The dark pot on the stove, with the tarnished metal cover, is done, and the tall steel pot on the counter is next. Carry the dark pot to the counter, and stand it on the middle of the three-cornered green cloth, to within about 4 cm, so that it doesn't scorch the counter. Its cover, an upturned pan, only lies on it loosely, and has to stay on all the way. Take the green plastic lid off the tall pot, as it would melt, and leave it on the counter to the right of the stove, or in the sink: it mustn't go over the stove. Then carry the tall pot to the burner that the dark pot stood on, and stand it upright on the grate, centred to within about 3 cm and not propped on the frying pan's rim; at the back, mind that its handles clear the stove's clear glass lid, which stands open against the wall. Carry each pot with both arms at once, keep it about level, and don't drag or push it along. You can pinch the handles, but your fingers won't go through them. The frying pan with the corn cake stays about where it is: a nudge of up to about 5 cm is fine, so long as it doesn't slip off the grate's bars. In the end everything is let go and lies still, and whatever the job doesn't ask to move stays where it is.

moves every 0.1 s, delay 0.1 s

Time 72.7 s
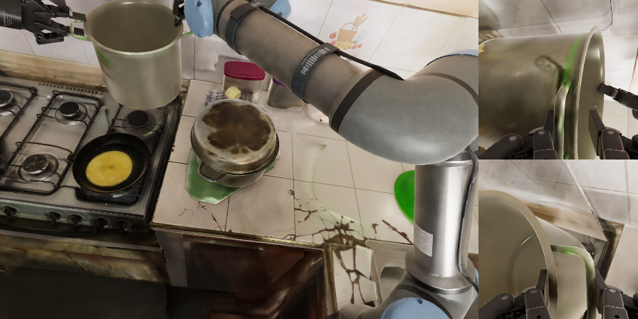C555 R475612437450582528586542529042 L416608417583538542536408512034

R494511500 L494513504
R494512501500501500490 L494514505
R491516501500502500490 L491518506499501499500
R491516501 L490517506
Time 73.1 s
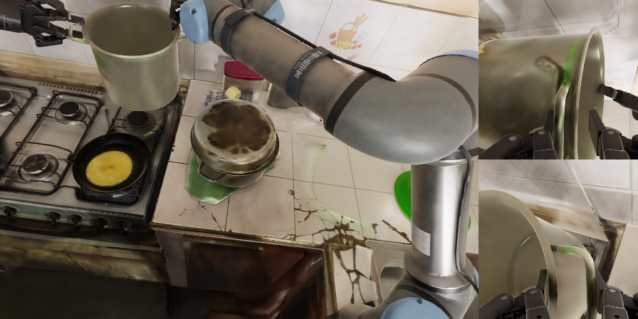C555 R472615437451582529586542528042 L413611418583537541536407511034

R491516501499502500490 L491517506
R492516501499502500490 L492518506499501499500
R491517501 L491518506
R491515501500502500490 L491517506500501500500
